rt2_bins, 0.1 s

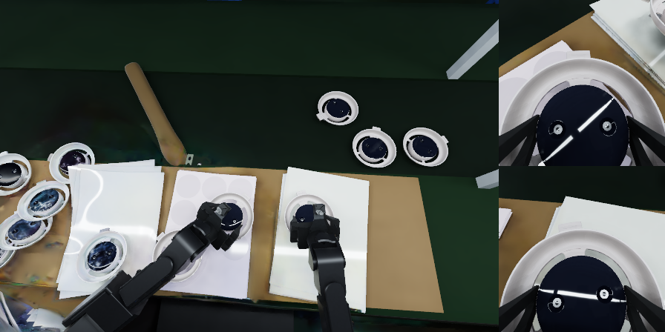R 431 -275 64, 69 9 -72, 13 -99 0, 87. L 421 -36 67, 55 -46 -70, -65 -76 -1, 87. Camera 304 -127 816, 35 5 -93, 6 -100 -3

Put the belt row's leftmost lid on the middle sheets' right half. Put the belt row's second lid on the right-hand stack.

0 117 123 128 128 128 127 52 117 127 128 129 127 124 51
